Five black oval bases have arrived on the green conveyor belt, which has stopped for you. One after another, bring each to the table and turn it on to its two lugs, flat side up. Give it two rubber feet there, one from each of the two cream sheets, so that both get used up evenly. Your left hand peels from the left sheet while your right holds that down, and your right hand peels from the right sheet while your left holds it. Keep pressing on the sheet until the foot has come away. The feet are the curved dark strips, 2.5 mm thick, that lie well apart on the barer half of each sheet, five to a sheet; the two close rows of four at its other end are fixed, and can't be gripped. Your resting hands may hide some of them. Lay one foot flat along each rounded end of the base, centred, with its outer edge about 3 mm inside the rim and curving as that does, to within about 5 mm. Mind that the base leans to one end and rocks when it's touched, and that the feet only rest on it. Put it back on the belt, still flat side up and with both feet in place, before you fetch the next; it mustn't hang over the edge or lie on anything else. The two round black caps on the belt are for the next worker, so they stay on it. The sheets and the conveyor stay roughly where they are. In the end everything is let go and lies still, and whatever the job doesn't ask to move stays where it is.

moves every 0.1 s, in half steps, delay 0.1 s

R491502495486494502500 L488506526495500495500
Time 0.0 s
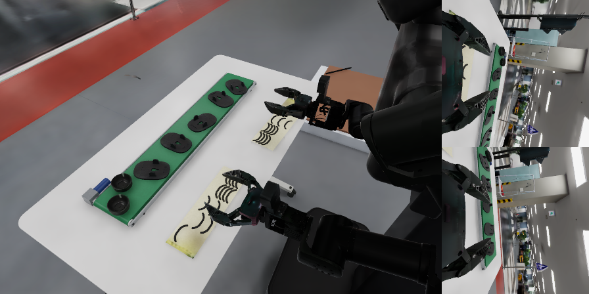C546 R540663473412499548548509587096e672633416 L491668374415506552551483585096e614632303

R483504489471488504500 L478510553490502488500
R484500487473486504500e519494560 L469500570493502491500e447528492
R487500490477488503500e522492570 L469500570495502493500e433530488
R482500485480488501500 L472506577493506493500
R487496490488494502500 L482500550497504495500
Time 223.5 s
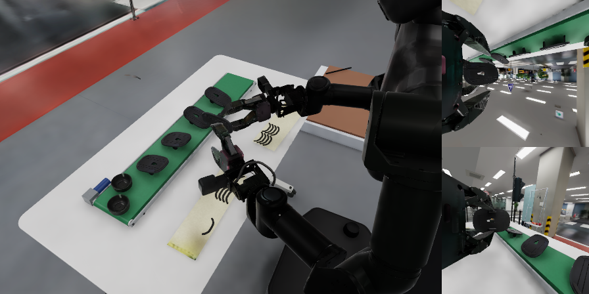C546 R501666438405518475515598513061e646643447 L491666428452500588501400500096e570643302

R497504491488494512490 L505500509
R497502493488494512490 L506500511500496498500
R496498489483492518490 L504500511500494498500
R495502491488494512490 L508500511
R496504497495498503490 L505500505
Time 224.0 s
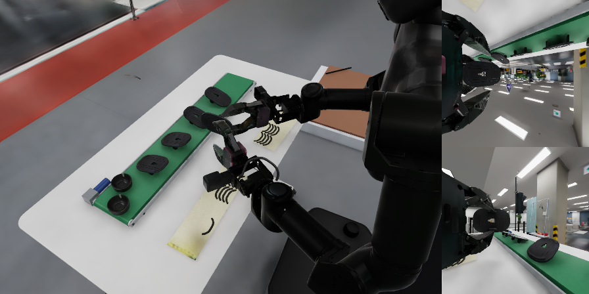C546 R500666435405501467501600501061e643643448 L493666430449500586501400500096e572644305

hold
hold
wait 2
L498500510
L497500520
L498498524
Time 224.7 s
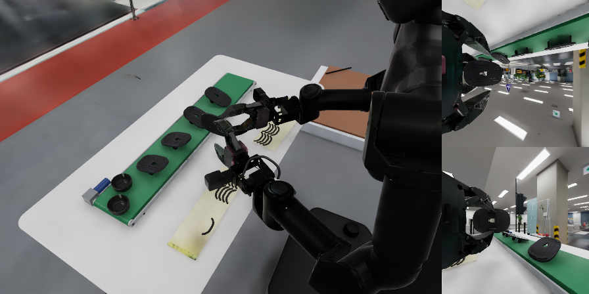C546 R500666435406500467500600500061e642643448 L493666432449500586500400500096e572644306

L499498520
L501500518
L502500516e483500505
L504500515e482500501
L506500515
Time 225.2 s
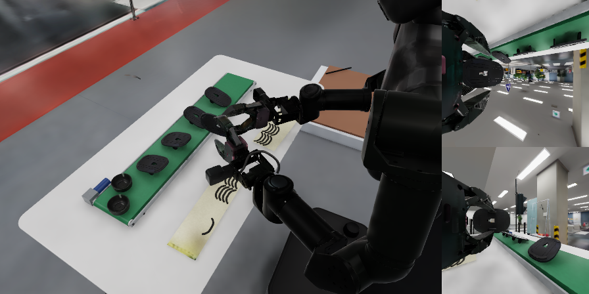C546 R500666435406500467500600500061e642643448 L493666436448500586500400500096e571645309

L505500509
L503498509
L504498513
L502498510e486500502
L499498504502500500471e481498495
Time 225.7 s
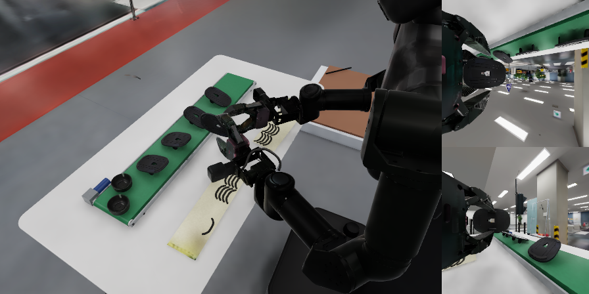C546 R500666435406500467500600500061e642643448 L495666439449500586500400500096e570645311

L500500502502500502471
L500500502500500502474
L498500500500500500487
L498500500500500500488
L498500500500500500488
R500500498500500500516 L498500500500500500488
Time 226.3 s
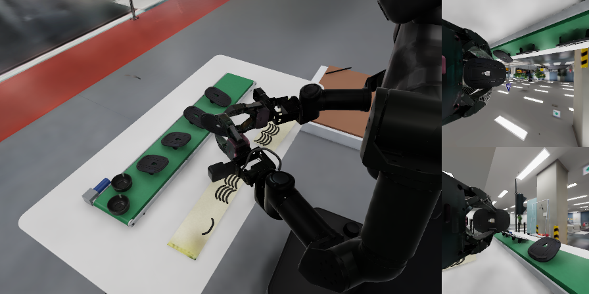C546 R500666435406500467500600500061e642643448 L495666439448499586500400499080e568645310

R500500498500500500516
R502500500500500500514
R502502502500500500507
R516502517512490502500
R528504531524482502500 Le487496494
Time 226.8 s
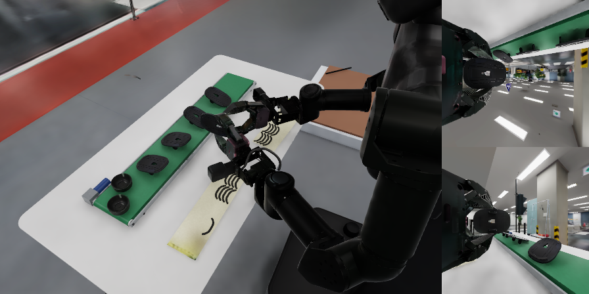C546 R500666435406499467499600499076e642643448 L495666439448499586500400499080e568645310

R536502554528482502500 L504506499487502504490e482494485
R544498557526484502500 L512510500476506510490
R540504555522486501500 L510506498478506509490
R541502551520486503500 L511510496480504509490
R546504554520486501500 L513514496476504510490
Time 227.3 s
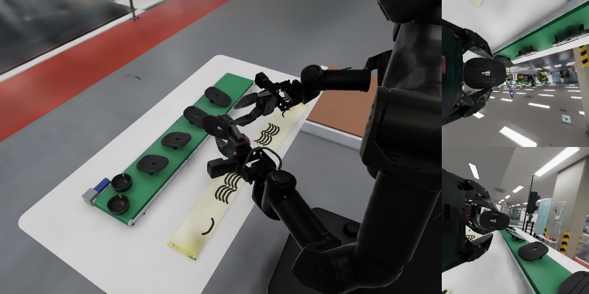C546 R511666445413506451495598520076e645635465 L496669439451509587506401514080e565643307

R546506558522488501500 L517516497476504509490
R548508556522486501500 L515512494478504509490
R551510552520486501500 L517516495476506509490
R549510552520488501500 L515514496478506509490
R551510548520486501460 L515514496478506509490
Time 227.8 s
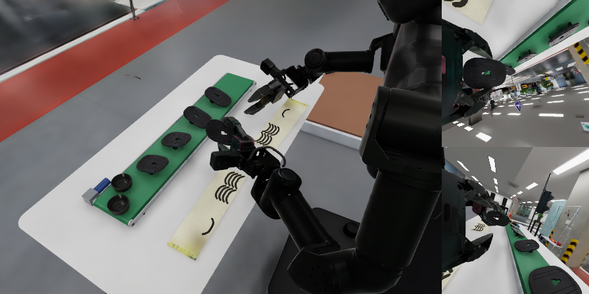C546 R523668457420513442489592537076e648626476 L500674437453525585515408535080e562642304

R555512549522484501460 L517518497476504509490
R551512548522486501460 L517516497476504509490
R551512548520488501468 L516514498478506509490
R555512549520486501480 L515516496476506510490
R556516547520486501489 L515518496476506509490
